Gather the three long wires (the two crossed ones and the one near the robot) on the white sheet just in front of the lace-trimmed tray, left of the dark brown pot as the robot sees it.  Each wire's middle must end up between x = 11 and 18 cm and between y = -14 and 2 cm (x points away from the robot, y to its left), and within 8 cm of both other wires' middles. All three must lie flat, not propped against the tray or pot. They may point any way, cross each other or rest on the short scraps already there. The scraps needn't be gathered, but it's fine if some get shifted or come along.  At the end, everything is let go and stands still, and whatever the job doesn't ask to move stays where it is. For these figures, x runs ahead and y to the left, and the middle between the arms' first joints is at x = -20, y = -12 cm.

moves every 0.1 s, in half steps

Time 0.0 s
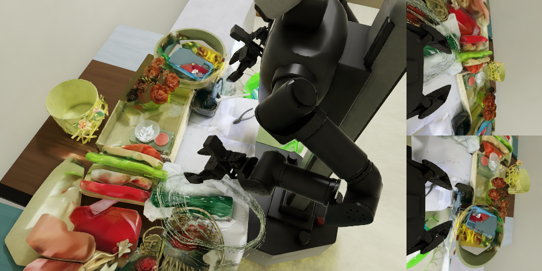C557 R522771502443582509517501599092e631719479 L484773397429559538549501587092e599698335

R480504479500484500460
R461510455501470498460
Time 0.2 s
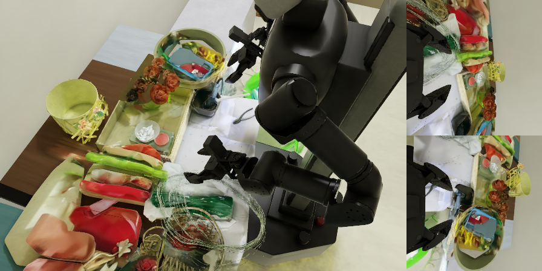C557 R520772499444582506510500599079e630720483 L484773397429559538549501587092e599698335

R449510443501462498460
R447508442500462500474
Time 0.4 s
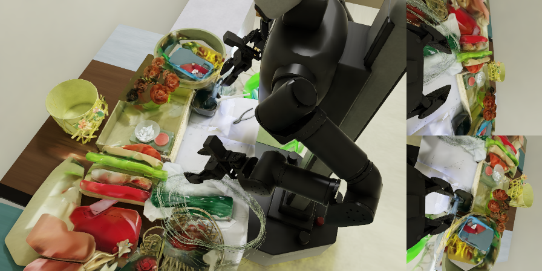C557 R515773493444583498497500600052e625722491 L484773397429559538549501587092e599698335

R450510445500462500489
R454512444502462499500
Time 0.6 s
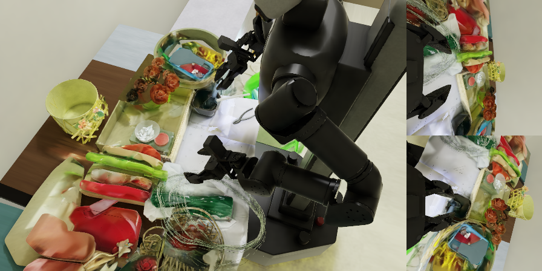C557 R512774489445583492487501599046e621723497 L484773397429559538549501587092e599698335

R460512445502464499500
R465514441499462498500
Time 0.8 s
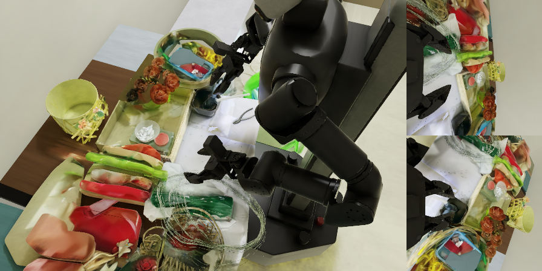C557 R508775484446583486474500597045e615724503 L484773397429559538549501587092e599698335

R479524439504470491500e426508547
R487530439510478485500
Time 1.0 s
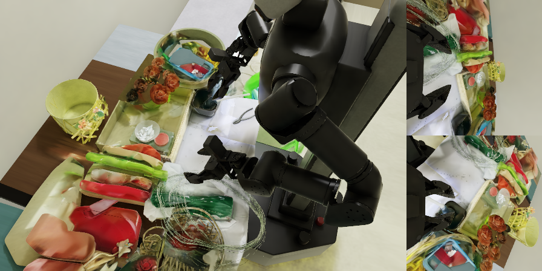C557 R506779476453586481462500593045e607725509 L484773397429559538549501587092e599698335

R491518451506486490500
R498518453507490488500
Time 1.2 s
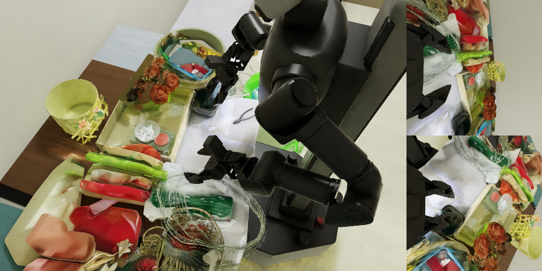C557 R505781471456588480458500591045e600726511 L484773397429559538549501587092e599698335

R513532451511492480500e397488549
R519536447514492475500e381488541
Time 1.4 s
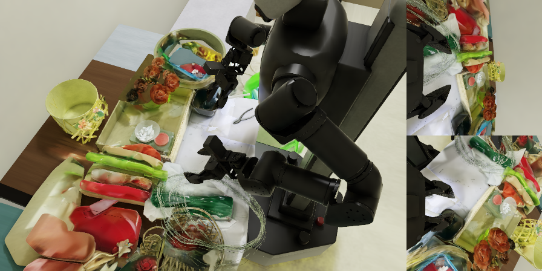C557 R506784467460590481456499590045e594725514 L484773397429559538549501587092e599698335

R525540439517490472500e380494516
R530544436517490471500e385500490
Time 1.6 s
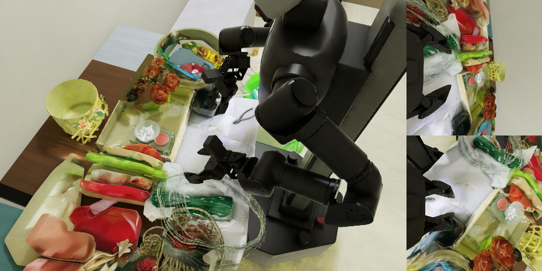C557 R509787462468593485454499589045e585725514 L484773397429559538549501587092e599698335

R531544431517488472500e398506468
R530544434516488475500e416508452
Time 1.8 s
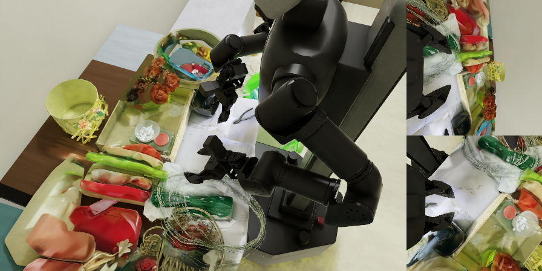C557 R512792455477597489451498587045e576726511 L484773397429559538549501587092e599698335

R526542437513490478500
R523538448509492481500
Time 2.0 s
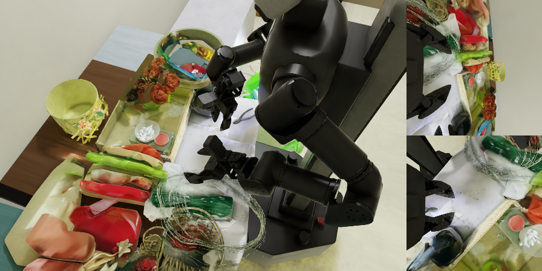C557 R515796449485599493448498585045e570726506 L484773397429559538549501587092e599698335

R515524465505494486500e456492489
R512518474506496490500e457486501
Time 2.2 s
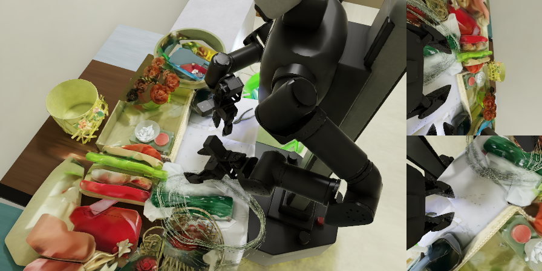C557 R516798445490599494447500585045e566726504 L484773397429559538549501587092e599698335

R509518479508496492500
R513518474506496492500
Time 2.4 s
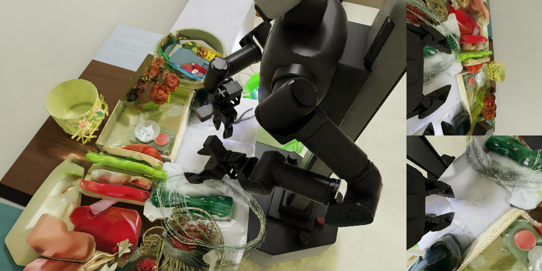C557 R517799444492600496446499584045e563725503 L484773397429559538549501587092e599698335

R508514477504496493500e464488495
R508510483502496493500e460482507
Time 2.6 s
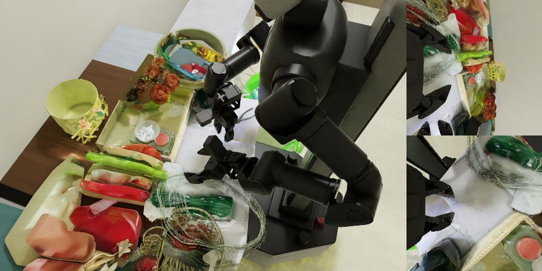C557 R519801441496600497445500584045e559724502 L484773397429559538549501587092e599698335

R502508491503496497500
R504508493503498497500
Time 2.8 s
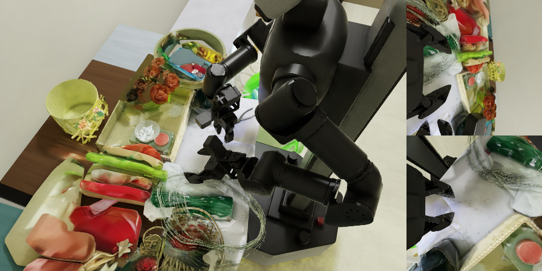C557 R519802440497600499444499583045e557723502 L484773397429559538549501587092e599698335

R505506488e472486504
R502504491501500498500e468480511
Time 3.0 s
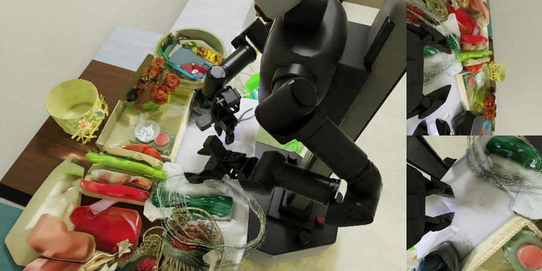C557 R520803438498600498445500583045e555722502 L484773397429559538549501587092e599698335

R501504498503496497500
R503506495
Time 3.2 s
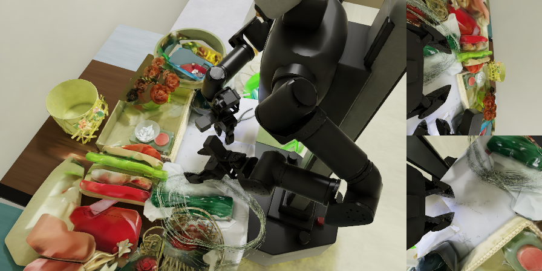C557 R520803438499600500444500583045e552721502 L484773397429559538549501587092e599698335

R504504491501498498500
R501502496e477484508
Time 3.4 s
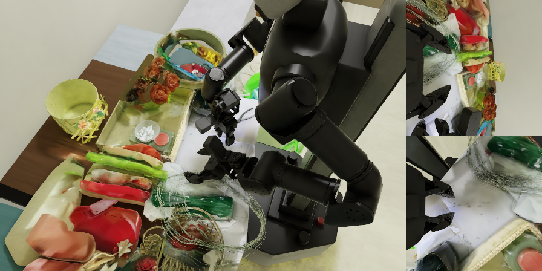C557 R520804438500600500443500582045e552721502 L484773397429559538549501587092e599698335

Re478484512
R498498507
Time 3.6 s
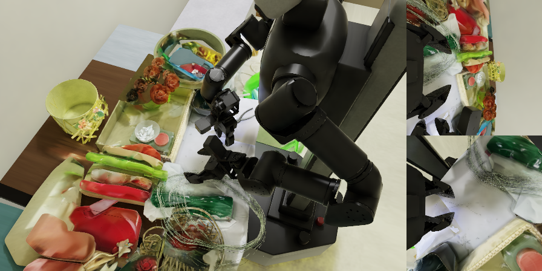C557 R520803437500600500443500582045e549719503 L484773397429559538549501587092e599698335

hold
hold
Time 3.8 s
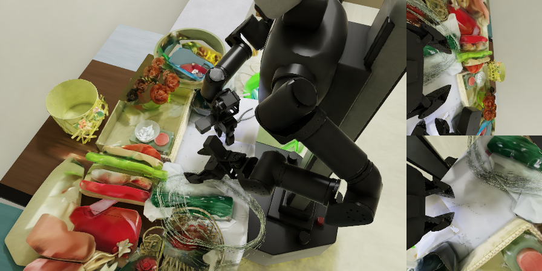C557 R520803438500600500443500582045e550719503 L484773397429559538549501587092e599698335

hold
hold
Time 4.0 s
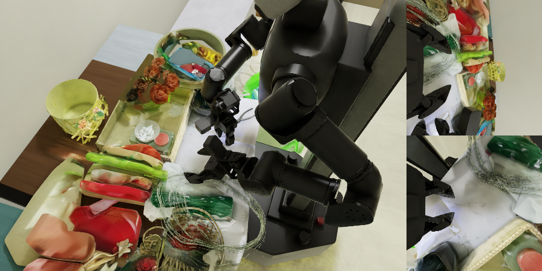C557 R520803438500600500443500582045e550719503 L484773397429559538549501587092e599698335

hold
hold
hold
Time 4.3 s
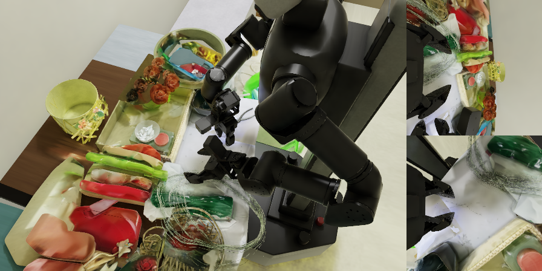C557 R520803438500600500443500582045e550719503 L484773397429559538549501587092e599698335

R498518499500500500477
R495534497500500500477
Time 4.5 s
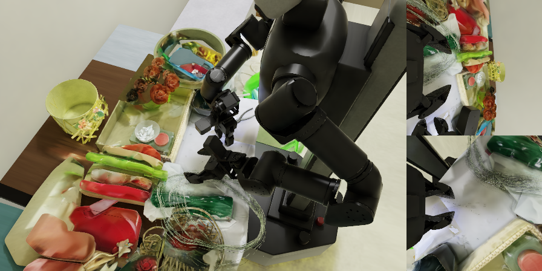C557 R520806438500600500443500582034e549719502 L484773397429559538549501587092e599698335

R498536499502500499483
R501528496500498500494e488494495
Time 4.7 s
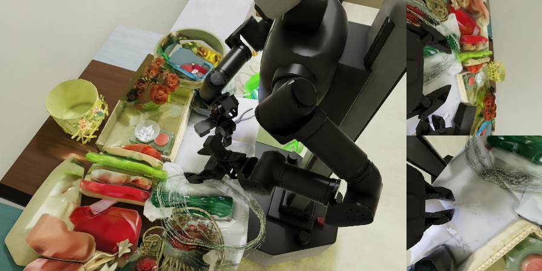C557 R520809437500600500443500582023e549719501 L484773397429559538549501587092e599698335

R501524496e487494497
R495518504
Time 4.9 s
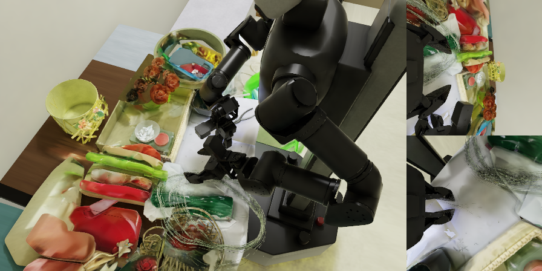C557 R520811437500600500443500582023e548718501 L484773397429559538549501587092e599698335

R496514501
R498510499
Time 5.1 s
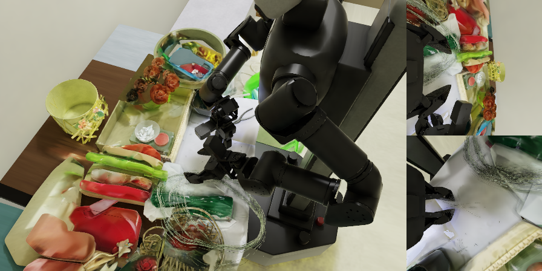C557 R520812437500600500443500582023e548718501 L484773397429559538549501587092e599698335

R498510499
R498510501
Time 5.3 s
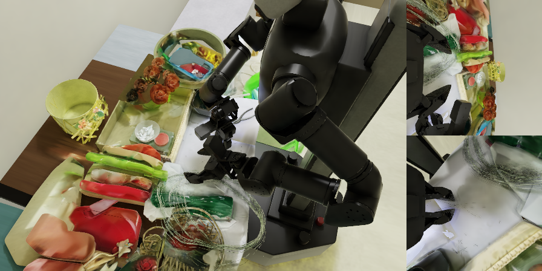C557 R519813437500600500443500582023e548718501 L484773397429559538549501587092e599698335

R500508500
R500508500
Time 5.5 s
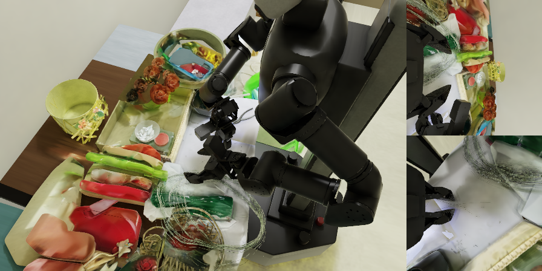C557 R519814437500600500443500582023e548718501 L484773397429559538549501587092e599698335

R499510498
R499506498
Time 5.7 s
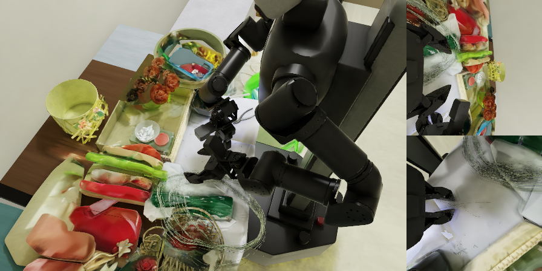C557 R519815437500600500443500582023e548718500 L484773397429559538549501587092e599698335

hold
hold
hold
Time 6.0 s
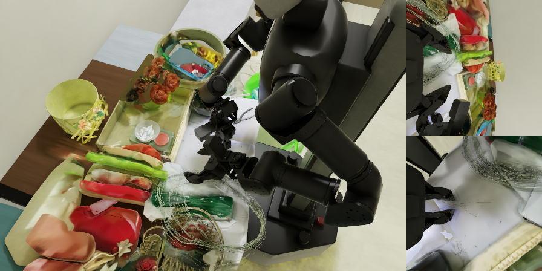C557 R519815437500600500443500582023e548718500 L484773397429559538549501587092e599698335

R499502498500500500477
R500504500500500500477
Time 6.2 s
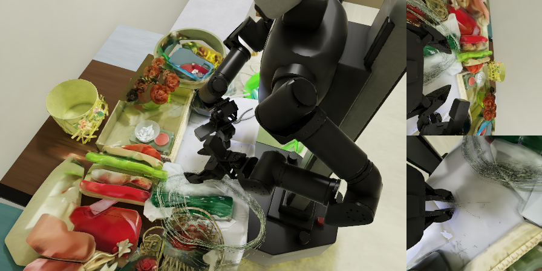C557 R519815437500600500443500582009e548718500 L484773397429559538549501587092e599698335

R502504499500500500486
hold
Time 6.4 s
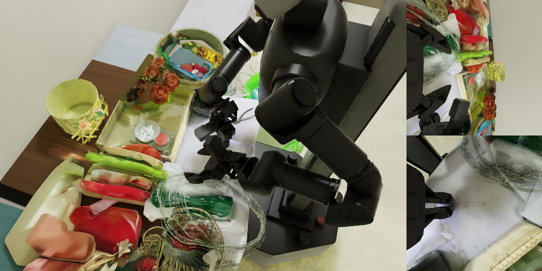C557 R519815437500600500443500582002e547718500 L484773397429559538549501587092e599698335

R485476504
R469450508
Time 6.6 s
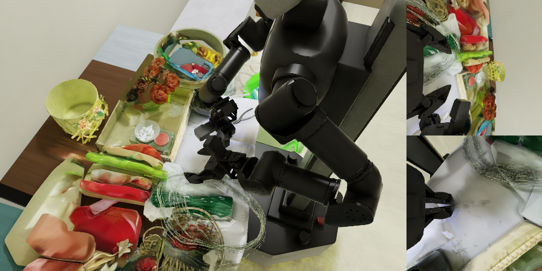C557 R518812437500600500442500582002e547718500 L484773397429559538549501587092e599698335

R468460505
R484486502
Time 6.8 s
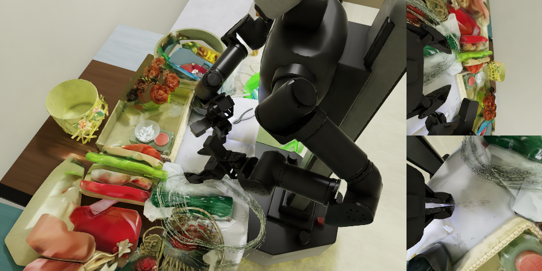C557 R515809438499600500443500582002e545717501 L484773397429559538549501587092e599698335

hold
hold
R472498512500486500499
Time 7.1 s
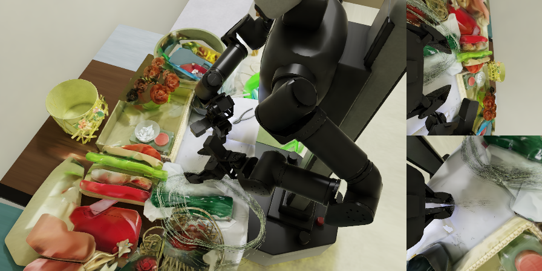C557 R515809438499600500443500582002e545717501 L484773397429559538549501587092e599698335

R444498522500472500499
R442494522503482503499
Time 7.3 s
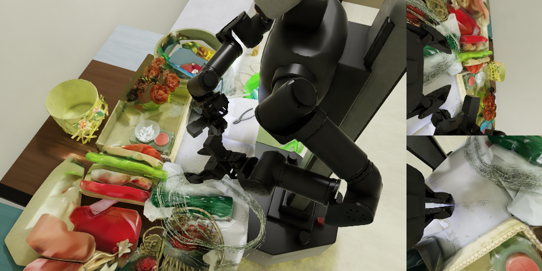C557 R510809440500600499434501575002e540712500 L484773397429559538549501587092e599698335

R446494521502482501499
R444498524502472499499e438438492
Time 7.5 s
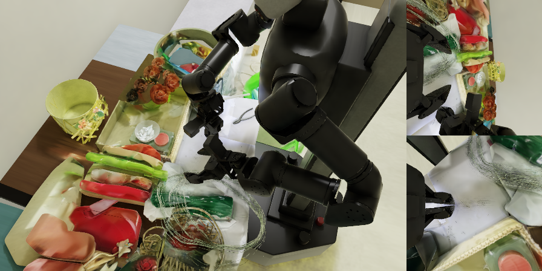C557 R506809441502600498429502570002e535709499 L484773397429559538549501587092e599698335

R444494524503480503499e448444498
R443496528504478505499
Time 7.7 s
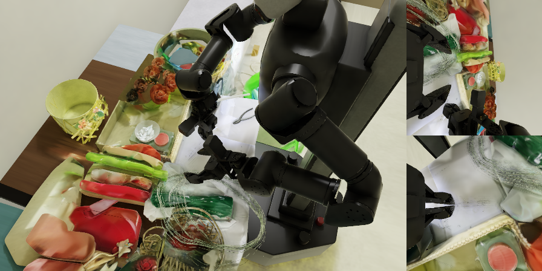C557 R500809443501600499423501564002e530703498 L484773397429559538549501587092e599698335

R447502525502474501499
R448496522503480503499
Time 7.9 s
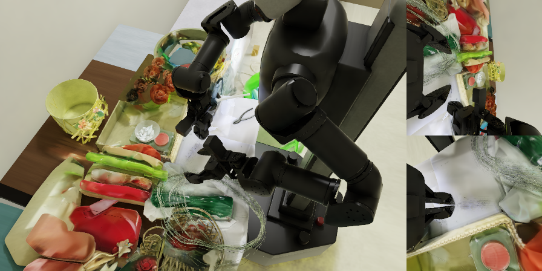C557 R496809445500600499418501557002e527699497 L484773397429559538549501587092e599698335

R460506519502484501499
R467516517502486501499
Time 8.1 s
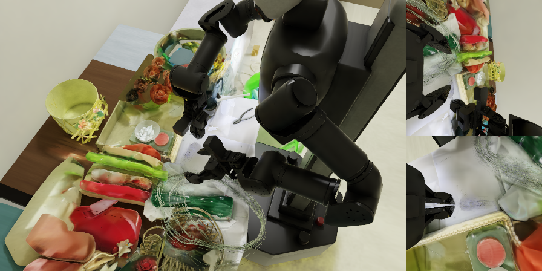C557 R492810446500600499415501553002e525697496 L484773397429559538549501587092e599698335

R469514517502488501499
R477512513502490501499
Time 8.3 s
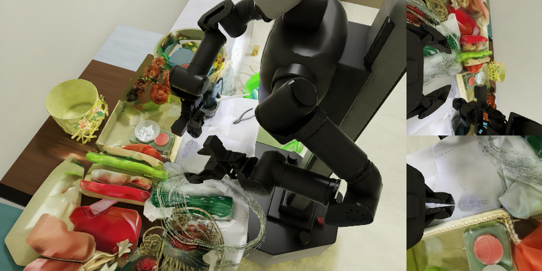C557 R489811448499600501413499549002e525697495 L484773397429559538549501587092e599698335

R485510504500492500499
R495510495498494499499
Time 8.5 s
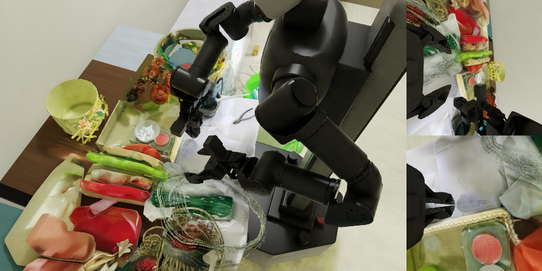C557 R487812449500600500411499546002e526699494 L484773397429559538549501587092e599698335

R490508503
R494506502499498498499
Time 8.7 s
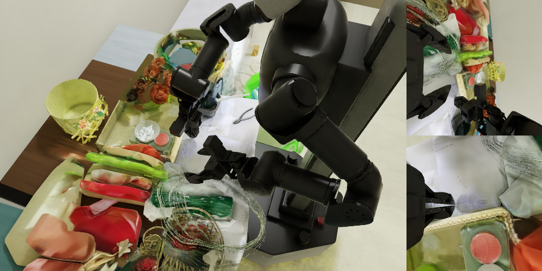C557 R486813449499600501411499545002e527700494 L484773397429559538549501587092e599698335

R496504501
R501506496
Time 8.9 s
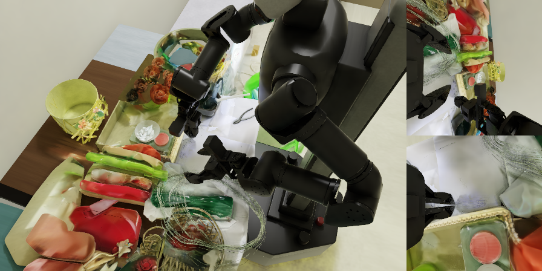C557 R486813449500600500411500545002e528702493 L484773397429559538549501587092e599698335

R501508498
R503510497e505508496
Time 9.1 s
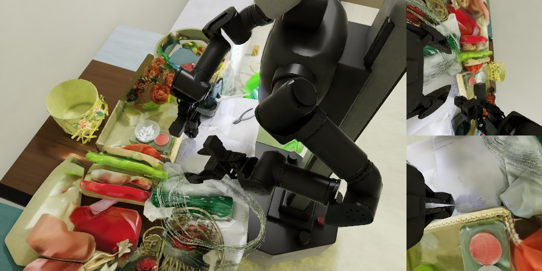C557 R486814449500600500411500545002e529703493 L484773397429559538549501587092e599698335

R501508498
R501504498
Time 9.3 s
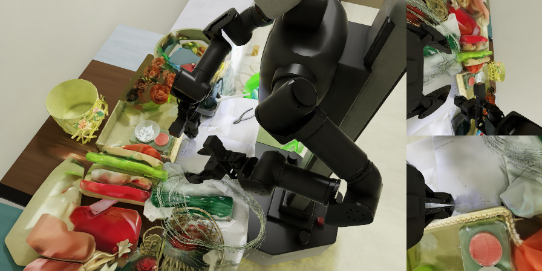C557 R486814449500600500411500545002e529704493 L484773397429559538549501587092e599698335

R503502497e498496501
R503502497e494492502
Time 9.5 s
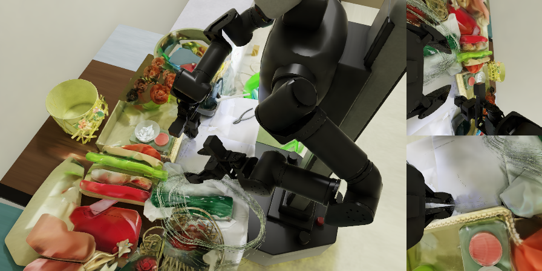C557 R485814449500600500411500545002e529704492 L484773397429559538549501587092e599698335

R504502499e494492502
R504502499e494492502
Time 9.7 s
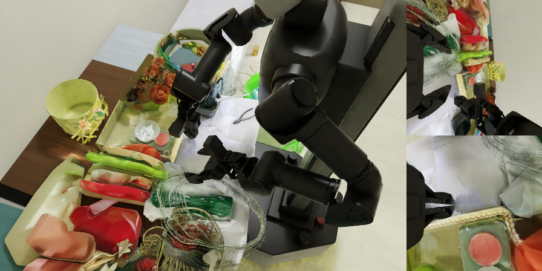C557 R486814449500600500411500545002e529704493 L484773397429559538549501587092e599698335

hold
hold
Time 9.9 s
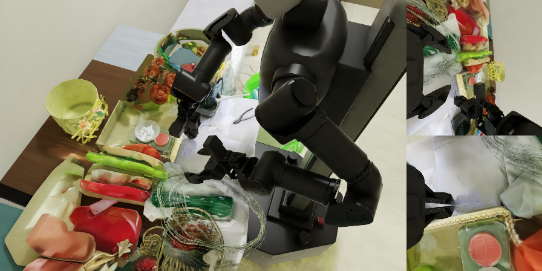C557 R486814449500600500411500545002e529704493 L484773397429559538549501587092e599698335

hold
hold
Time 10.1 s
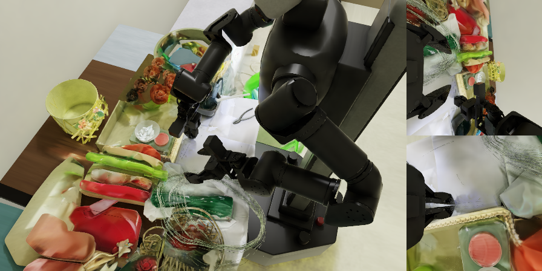C557 R486814449500600500411500545002e529704492 L484773397429559538549501587092e599698335

hold
Re495492504
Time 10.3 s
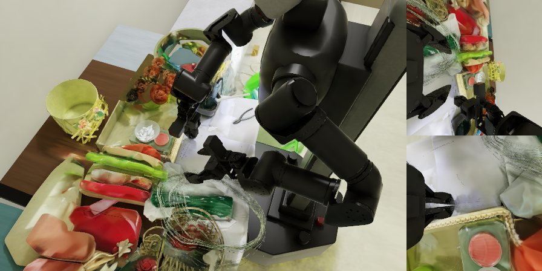C557 R486815449500600500411500545002e529704492 L484773397429559538549501587092e599698335

R502502499500498500521
R502500499500498500521
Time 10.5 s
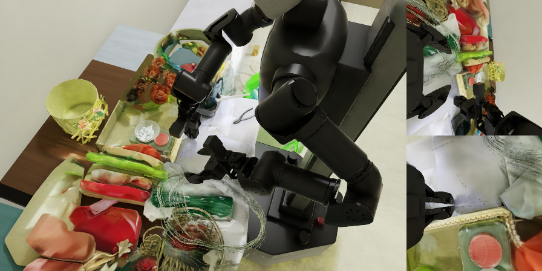C557 R486815449500600500411500545005e530704492 L484773397429559538549501587092e599698335

R500496500500500500516
R494492502501500502506
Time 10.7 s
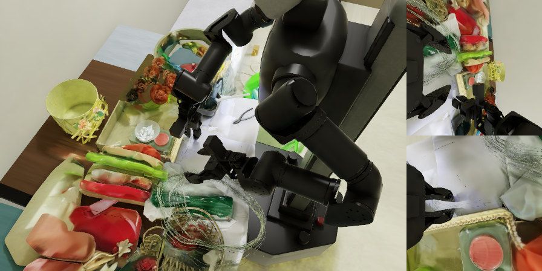C557 R487815449500600500410500545020e530704493 L484773397429559538549501587092e599698335

R528466495495494504500
R561442487491488505500
